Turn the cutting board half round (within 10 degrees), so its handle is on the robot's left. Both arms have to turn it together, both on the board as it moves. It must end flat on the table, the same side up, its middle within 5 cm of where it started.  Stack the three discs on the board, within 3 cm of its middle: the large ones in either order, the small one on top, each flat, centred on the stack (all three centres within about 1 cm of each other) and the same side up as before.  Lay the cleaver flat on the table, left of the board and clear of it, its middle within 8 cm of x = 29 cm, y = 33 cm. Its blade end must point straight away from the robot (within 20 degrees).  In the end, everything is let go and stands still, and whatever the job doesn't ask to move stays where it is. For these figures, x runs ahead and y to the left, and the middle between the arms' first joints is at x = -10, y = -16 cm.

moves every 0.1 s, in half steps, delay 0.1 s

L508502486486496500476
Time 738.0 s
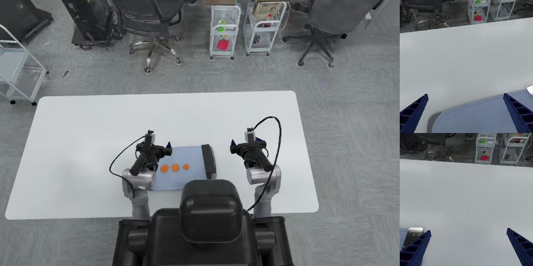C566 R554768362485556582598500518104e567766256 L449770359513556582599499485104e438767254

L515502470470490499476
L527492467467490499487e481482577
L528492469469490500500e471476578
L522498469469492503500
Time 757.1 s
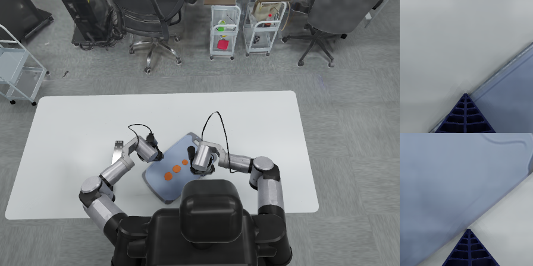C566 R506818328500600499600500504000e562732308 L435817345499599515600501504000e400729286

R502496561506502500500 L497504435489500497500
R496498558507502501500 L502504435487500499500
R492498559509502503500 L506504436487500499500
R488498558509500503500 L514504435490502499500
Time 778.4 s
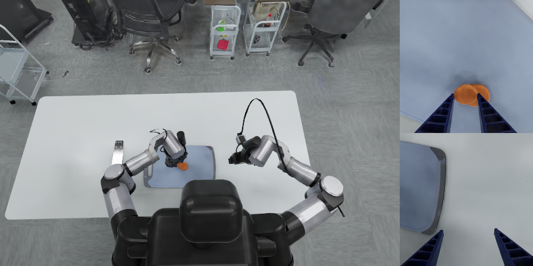C566 R546790338472594520595523523070e613715286 L472811339500600500579500561033e421732300

L520500497
L517500497
L516500498
L508500500
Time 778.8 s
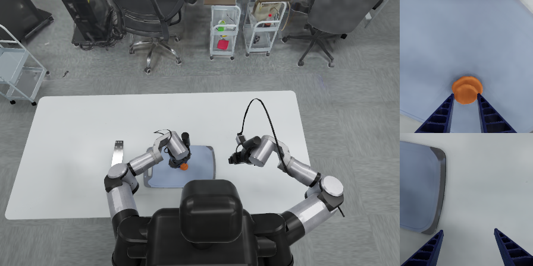C566 R546790338472594520595523523070e613715286 L476812338500600500579500561033e424733301

L503506500
L500512500
L500514500
L500510500
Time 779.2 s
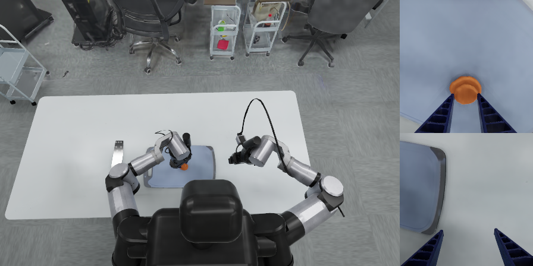C566 R546790338472594520595523523070e613715286 L476813338499600500579500561033e425733301

L503504500
hold
hold
hold
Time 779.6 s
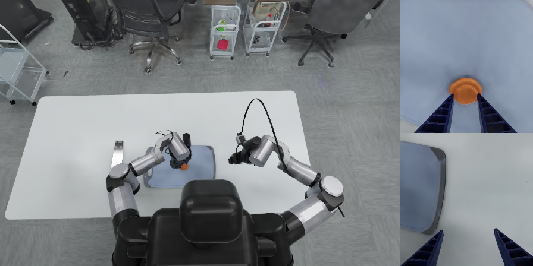C566 R546790338472594520595523523070e613715286 L476814338499600500579501561033e425734301

hold
L500500500501500499532
L500498500501500499532
L500476500500500500522
L499456501
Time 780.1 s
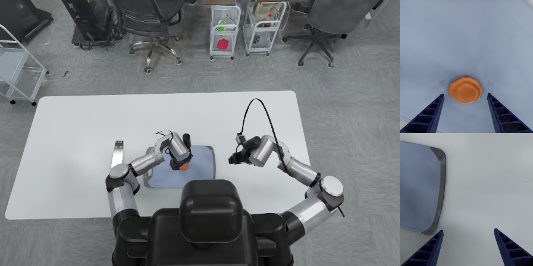C566 R546790338472594520595523523070e613715286 L476813337500600500579501561064e424733301

L508430494
L514416483
L521408479
L520408480
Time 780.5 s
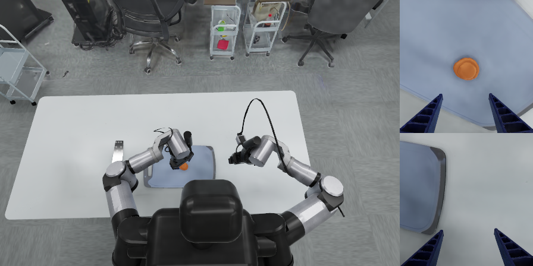C566 R546790338472594520595523523070e613715286 L478797334499600499579501561065e423728303

L513444490e493460516
L503482500e492472509
L494500500
hold
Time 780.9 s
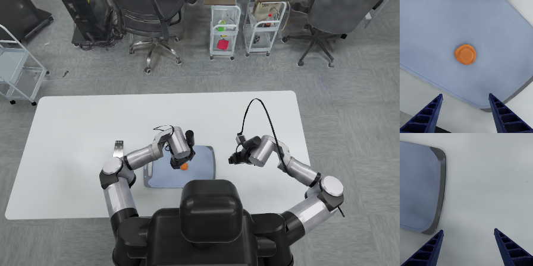C566 R546790338472594520595523523070e613715286 L480790333500600500579500561065e422723305

hold
hold
hold
hold
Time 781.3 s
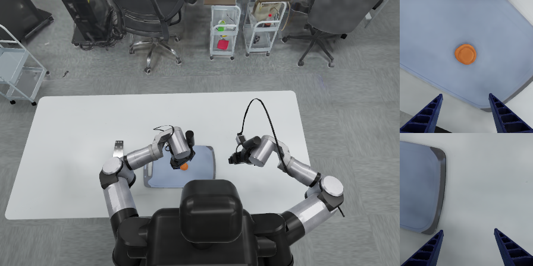C566 R546790338472594520595523523070e613715286 L480790333500600500579500561065e422723305

hold
hold
hold
hold
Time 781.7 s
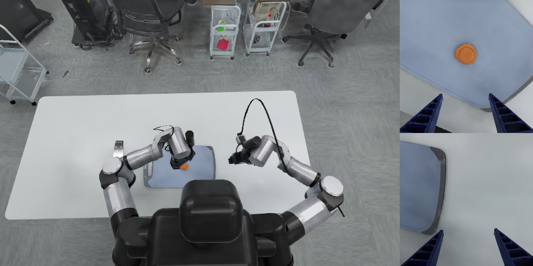C566 R546790338472594520595523523070e613715286 L480790333500600500579500561065e422723305

hold
hold
hold
hold
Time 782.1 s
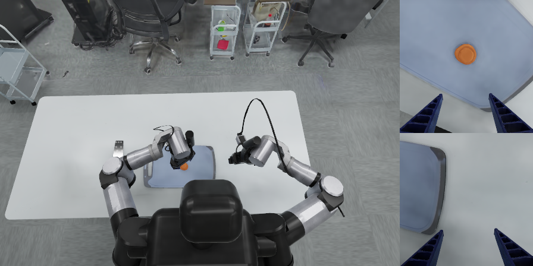C566 R546790338472594520595523523070e613715286 L480790333500600500579500561065e422723305

done
